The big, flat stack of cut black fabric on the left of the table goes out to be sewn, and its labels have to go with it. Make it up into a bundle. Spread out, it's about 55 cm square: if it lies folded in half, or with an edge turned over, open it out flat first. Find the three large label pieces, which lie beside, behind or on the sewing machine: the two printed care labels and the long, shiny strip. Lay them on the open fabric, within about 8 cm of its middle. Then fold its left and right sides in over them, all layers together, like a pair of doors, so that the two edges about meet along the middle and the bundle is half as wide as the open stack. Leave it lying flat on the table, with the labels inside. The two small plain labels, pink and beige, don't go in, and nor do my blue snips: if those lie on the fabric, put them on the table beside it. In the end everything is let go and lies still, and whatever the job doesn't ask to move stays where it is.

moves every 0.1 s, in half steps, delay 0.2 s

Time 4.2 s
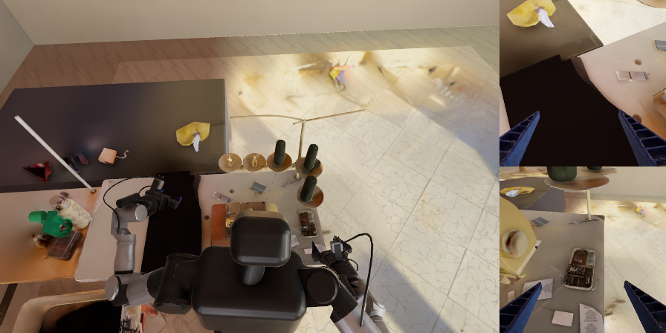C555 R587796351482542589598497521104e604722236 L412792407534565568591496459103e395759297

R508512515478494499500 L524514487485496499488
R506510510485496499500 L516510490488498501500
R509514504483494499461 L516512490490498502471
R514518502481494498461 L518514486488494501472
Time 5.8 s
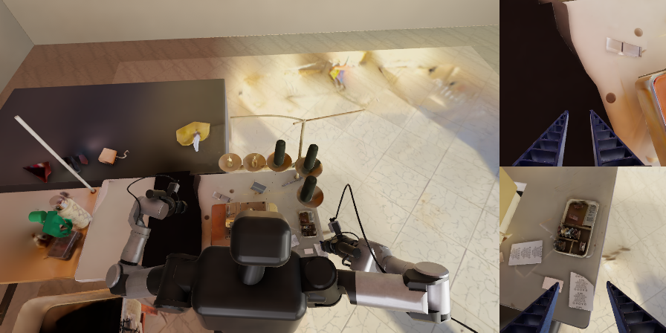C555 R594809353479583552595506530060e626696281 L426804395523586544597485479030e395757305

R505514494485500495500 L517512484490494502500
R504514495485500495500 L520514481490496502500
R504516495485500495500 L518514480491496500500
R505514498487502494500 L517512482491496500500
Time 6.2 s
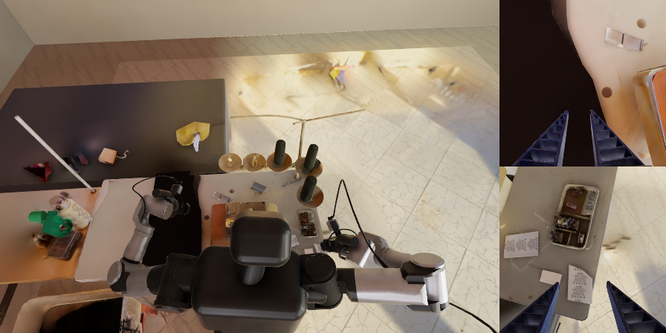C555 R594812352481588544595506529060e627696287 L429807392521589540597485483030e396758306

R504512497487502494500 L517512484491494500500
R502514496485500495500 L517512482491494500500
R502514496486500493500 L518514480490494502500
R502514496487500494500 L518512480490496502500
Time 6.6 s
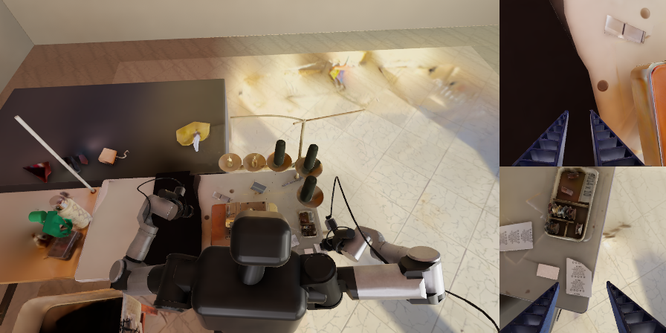C555 R595815350485593534596505528060e627697292 L432809388519592534598484489030e397759308

R500514496486500496500 L518512480491496500500e496492509
R503508499493502497500 L510508487496496500500e491486505
R503508499493502497500 L510508487495498502500
R501514494487500494500 L513512482491496500500
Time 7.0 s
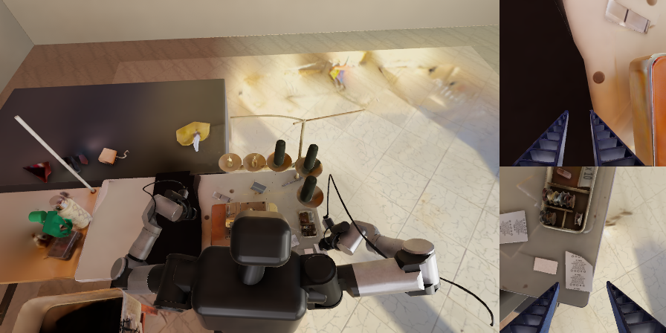C555 R595818349488596526596505527060e627699298 L435812384517594530598484493030e397759309

R500516496487500494500 L516514481491496500500
R500514496489500495500 L516512481493496501500
R503512495489502495500 L515510483493496501500e492488507
R502512496491502496500 L511510485493496501500e489482508
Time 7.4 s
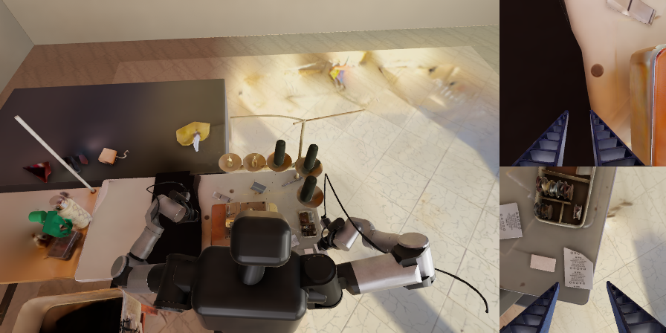C555 R595821348492598518596503526060e626701303 L437814380516596525599484497030e397758310

R500508500495500497500 L507508490
R501508498495500497500 L510508489496498500500
R502510496493502497500 L507506490
R500512496493502497500 L507506490497498501500e494488504
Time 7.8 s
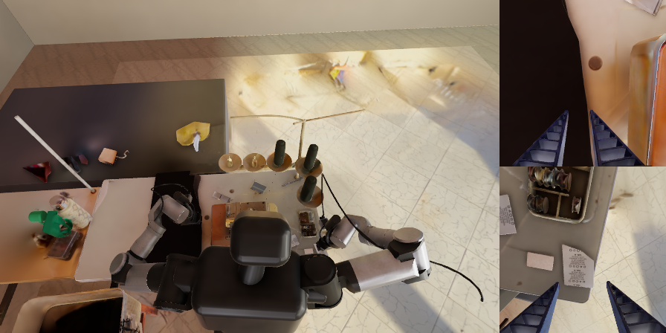C555 R595822347494599513597502526060e625702308 L439816378515597521599485501030e396756311

R499510497495500497500 L507508490496496500500e491486505
R502510496495500497500 L507506490
R502510496495502497500 L506506492497498501500
R502508496 L506504492
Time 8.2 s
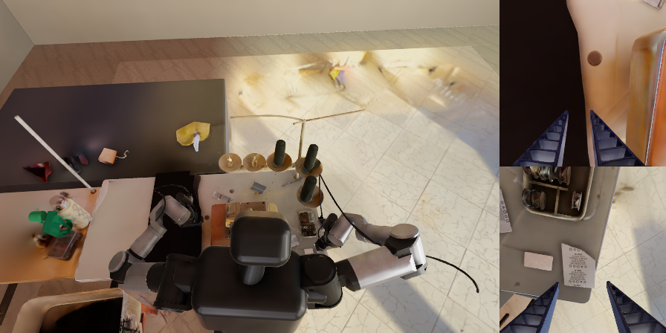C555 R595825346496600509597501526060e625704311 L440817376514597519599485503030e396756312

R502508496495502497500 L506504492496498500500
R503508495495500497500 L506504492e493488506
R500508496496500498500 L505506494e491486505
R502508496496502498500 L503506493497500501500
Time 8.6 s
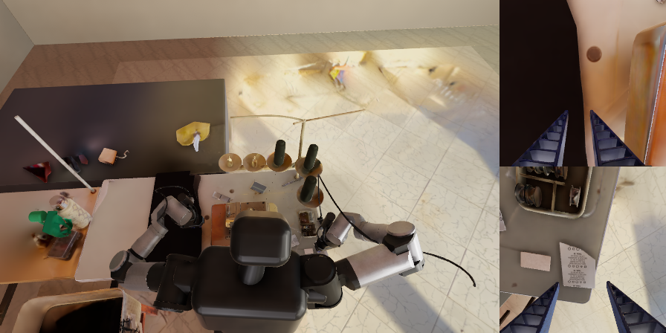C555 R595826346498600506597501525060e624705314 L442818375514598517599485505030e396755312

R502508496495502497500 L506504492
R503508495495500497500 L505504494497498501500
R501508494495500497500 L506506492496496500500
R501508494 L506506492
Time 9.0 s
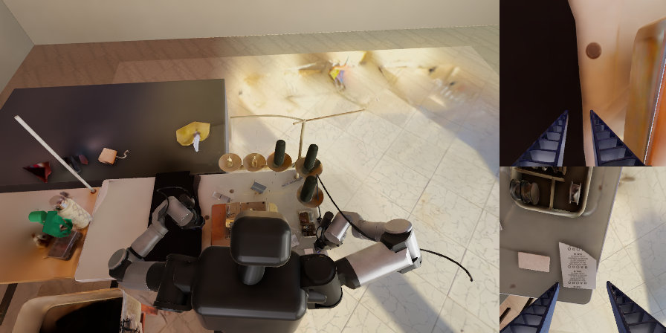C555 R595827345499600503597500525060e623706316 L442819373513598516599486506030e395754313

R502508496496502498500 L504504495e493488506
R502506496 L502502496e493486506
hold
hold
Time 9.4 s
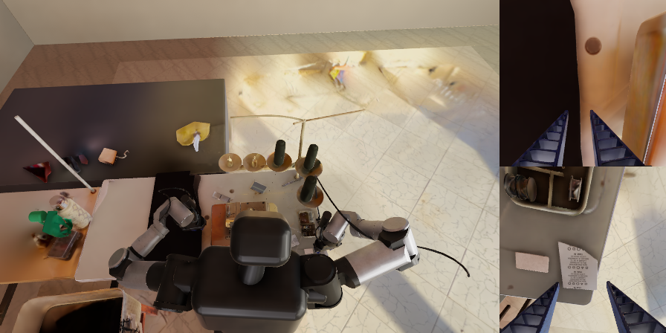C555 R595828345500600501597500524060e623707317 L443820372513598515599486507030e395754313

hold
hold
hold
hold
hold
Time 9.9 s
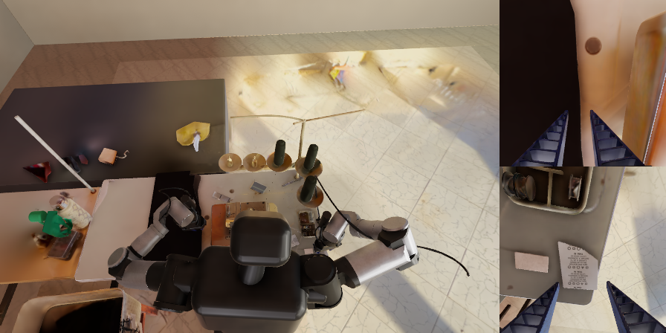C555 R595829344500600501597500524060e622707318 L443820372513598515599486507030e395754313

L502514501
L502526501
L501522498
L499518497
L498518499
L498520499
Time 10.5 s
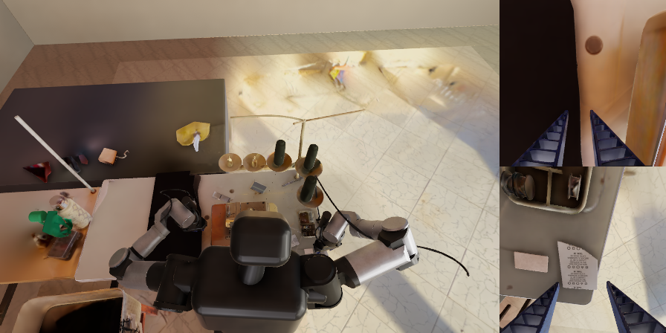C555 R595829344500600501597500524060e622707318 L443824372513598515599486507030e395755313

L498516499
L500512500
L500512500
L500514500
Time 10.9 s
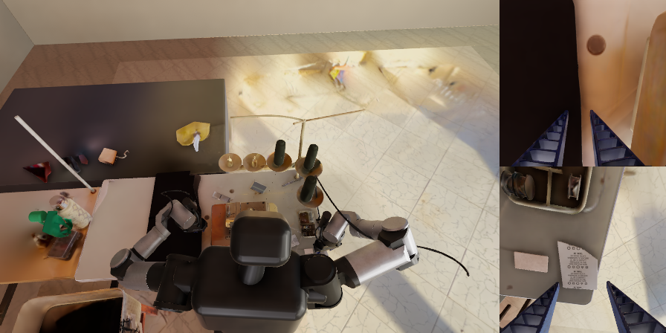C555 R595829344500600501597500524060e622707318 L443827372513598515599486507030e396756312

L498510499
L498508499498500499470
L498506499498500499470
L503504499498500499483
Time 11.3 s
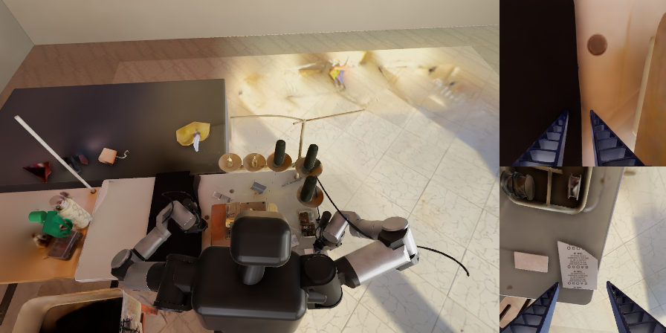C555 R595829344500600501597500524060e622707318 L443829372513598515599486507017e396756312

L503502499500500500491
L503502499500500500491
L503502499500500500491
hold
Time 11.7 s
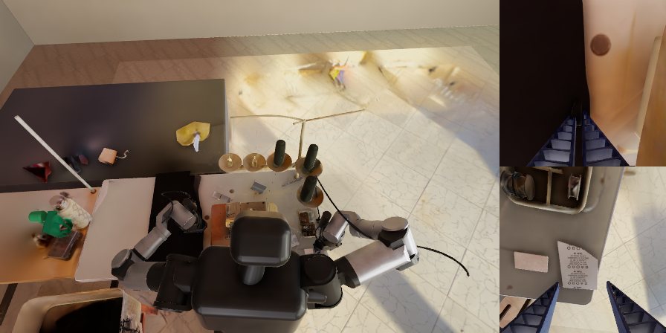C555 R595829344500600501597500524060e622707318 L443829372513598514599486507009e396757312

hold
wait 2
L498458499499500502491
L495414497499500506491
L484390506503502508491
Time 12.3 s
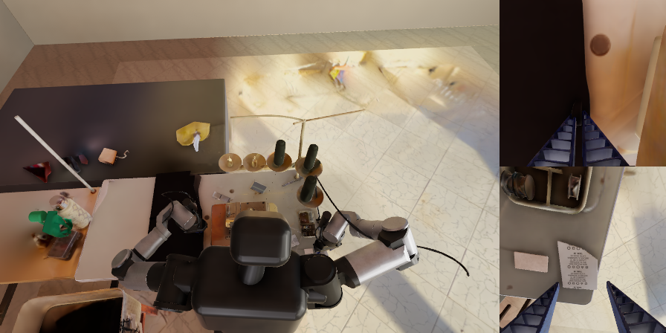C555 R595829344500600501597500524060e622707318 L443827371512598513599487508009e396755313

L480390510503502508491
L469392510503500508491e468418525
L463394507504500506491e464402516
L451400506505502509491
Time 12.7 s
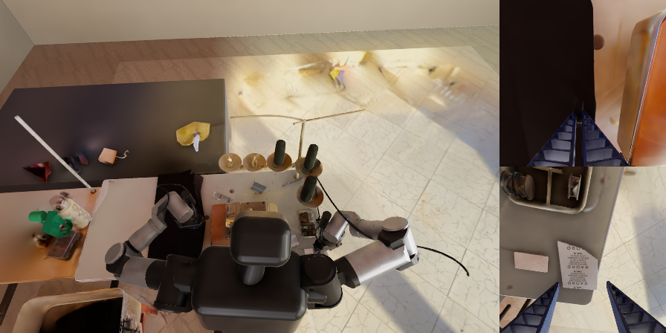C555 R595829344500600501597500524060e622707318 L439806370507599511599492508009e392745317

L446404506505502509491
L438408506503500508491e474400479
L431412505503500508491e475388468
L420418505503498508491
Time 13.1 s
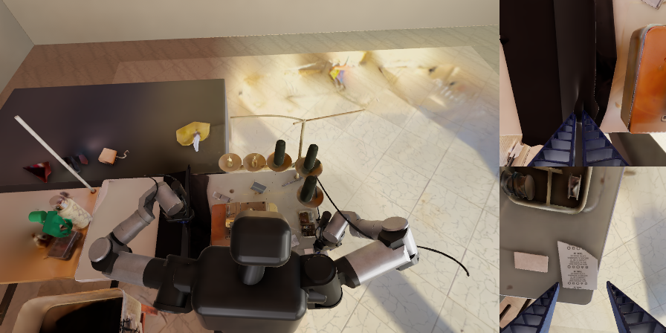C555 R595829344500600501597500524060e622707318 L429787370503599512600496507009e386728316

L417424503503498508491
L411430500502498510491e493452459
L410436499503498508491e495468464
L414450499503498508491
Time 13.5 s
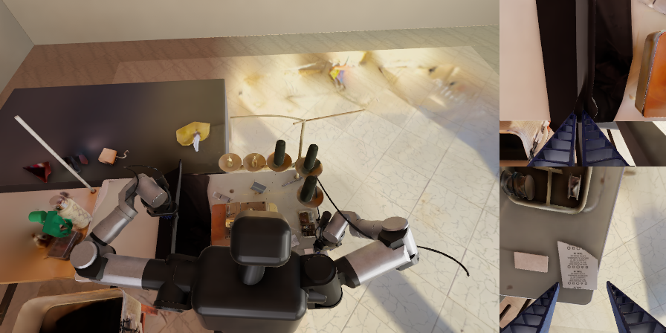C555 R595829344500600501597500524060e622707318 L413773369498599511600502507009e383714310

L425460500504498506491
L433466502502498505491
L433472502502498505491e499482479
L427476501502498505491e499478478
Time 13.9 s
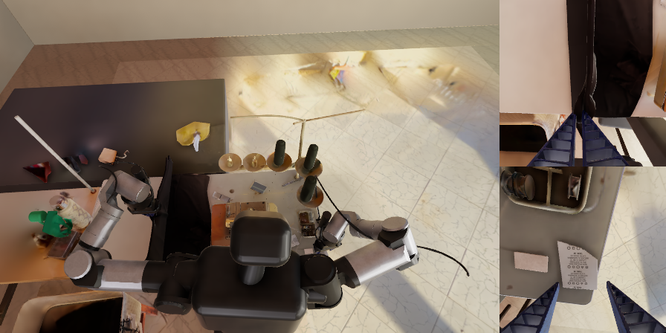C555 R595829344500600501597500524060e622707318 L398765368494599511600506507009e382712305

L428478499502498505491
L428486497501498507491
L427490496501500507491
L428492497e500482482
